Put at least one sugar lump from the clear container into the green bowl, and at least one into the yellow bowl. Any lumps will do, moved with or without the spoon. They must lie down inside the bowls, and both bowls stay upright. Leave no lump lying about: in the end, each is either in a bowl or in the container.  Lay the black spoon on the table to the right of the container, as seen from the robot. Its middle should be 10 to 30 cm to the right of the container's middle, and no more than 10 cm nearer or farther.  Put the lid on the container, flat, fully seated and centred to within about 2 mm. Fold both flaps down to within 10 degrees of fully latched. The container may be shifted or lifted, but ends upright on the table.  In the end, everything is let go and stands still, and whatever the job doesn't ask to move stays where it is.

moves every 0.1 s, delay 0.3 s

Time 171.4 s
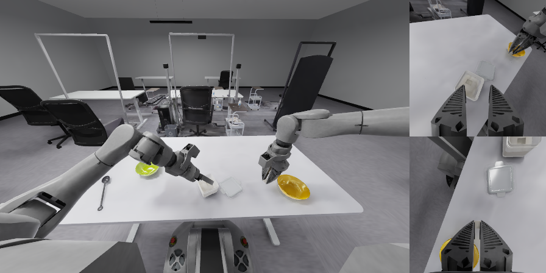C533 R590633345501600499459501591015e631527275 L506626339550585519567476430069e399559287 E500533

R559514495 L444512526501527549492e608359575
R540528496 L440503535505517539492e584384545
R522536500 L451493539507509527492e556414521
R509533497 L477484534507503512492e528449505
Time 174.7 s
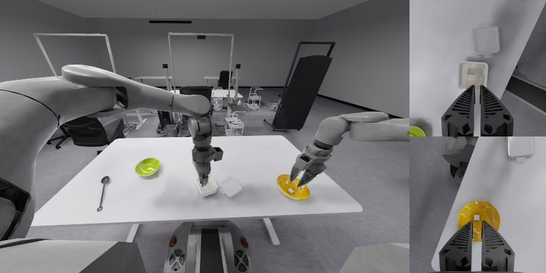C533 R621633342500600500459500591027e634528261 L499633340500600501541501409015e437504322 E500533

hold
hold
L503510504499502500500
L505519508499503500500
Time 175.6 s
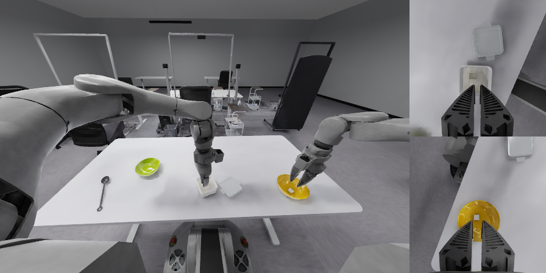C533 R621633342500600500459500591027e634528261 L499641342500600499537499407015e440508323 E500533

L501507500e511493500
L501507499e513490499
L504501503
L503502501
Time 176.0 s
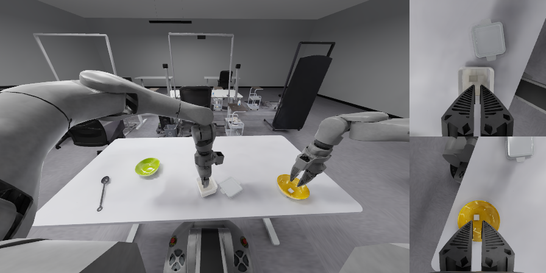C533 R621633342500600500459500591027e634528261 L500645344500600500535500406015e444507324 E500533

L500505499
L500506499e509497500
L500505499e508496499
L500500500 B500500500
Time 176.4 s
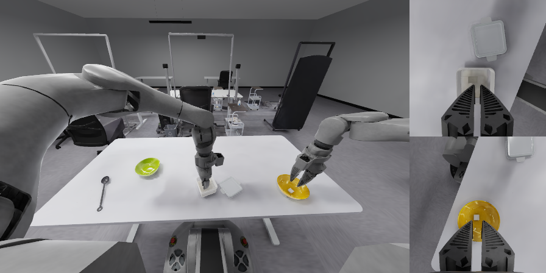C533 R621633342500600500459500591027e634528261 L501645345501600501535500406015e447505323 E500533

L500500500
L497498499
L498496498
L499497498
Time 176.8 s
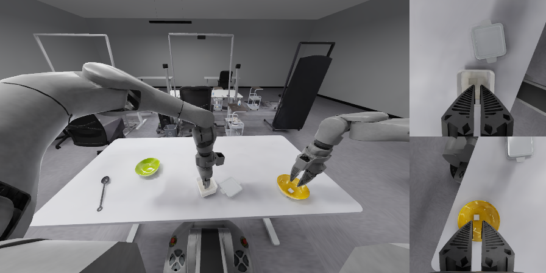C533 R621633342500600500459500591027e634528261 L502645346501600501535500406015e447504323 E500533

L499499498
hold
hold
L498491498
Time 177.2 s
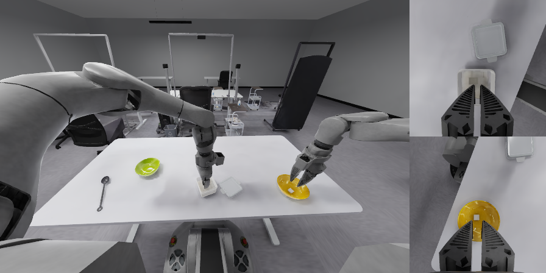C533 R621633342500600500459500591027e634528261 L502644346501600501535500406015e447503323 E500533

L498483497
L491475496
L484470494
L484478496e486474490
L486488499e492479491
L495493501
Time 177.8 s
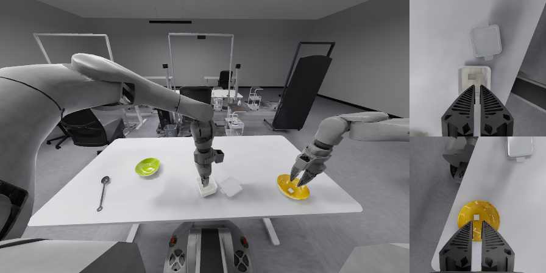C533 R621633342500600500459500591027e634528261 L499636343501600500535499406015e444498321 E500533

L500497502
hold
hold
hold
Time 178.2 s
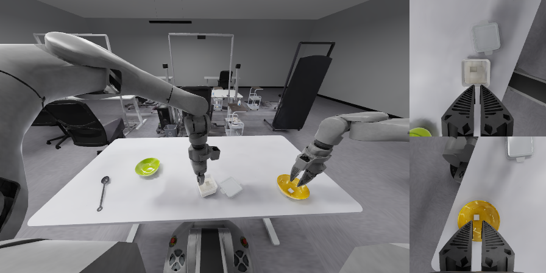C533 R621633342500600500459500591027e634528261 L495632342500600500535500406015e442493320 E500533

L510509502
L517516503500501500500
L514515500
L508515500
L505516501e511505503
L503516499e510505502
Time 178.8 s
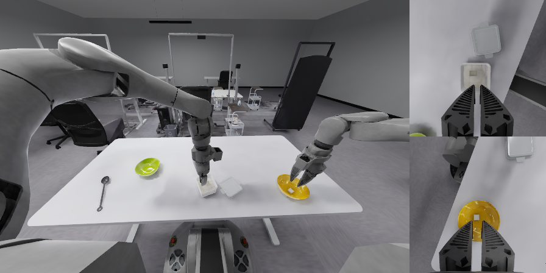C533 R621633342500600500459500591027e634528261 L499636343500600500535500406015e445495321 E500533

L504511501
L503509502
L501509501
L501508500
